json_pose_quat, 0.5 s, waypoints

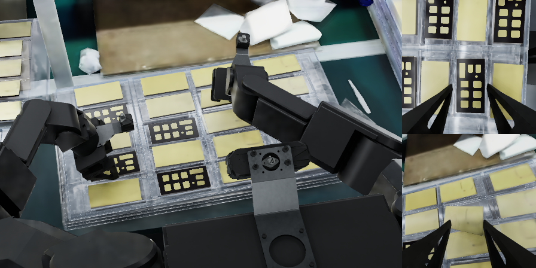R 626 -73 65, 59 3 -81, -14 -98 -14, 61. L 499 206 31, 8 -42 -90, -99 -11 -4, 65. Camera -355 150 1170, 62 -10 -78, -16 -99 0
{"right": {"position": [0.626, -0.073, 0.065], "rotation": [0.044, -0.946, 0.090, -0.309], "gripper": 0.061}, "left": {"position": [0.499, 0.206, 0.031], "rotation": [0.132, 0.724, -0.653, 0.176], "gripper": 0.065}}

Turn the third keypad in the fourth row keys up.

{"right": {"position": [0.607, -0.064, 0.047], "rotation": [0.037, -0.938, 0.155, -0.308], "gripper": 0.060}, "left": {"position": [0.486, 0.206, 0.015], "rotation": [0.139, 0.727, -0.653, 0.160]}}
